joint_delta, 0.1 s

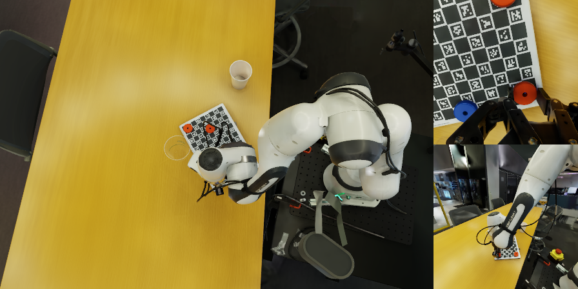R joints 15 17 3 -140 -7 154 -7, 447 141 26, -6 -5 -100, -50 87 -2, 36. Camera 370 421 1404, 8 -29 -95, -96 -29 0

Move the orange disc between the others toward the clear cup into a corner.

R500500500500500500500520
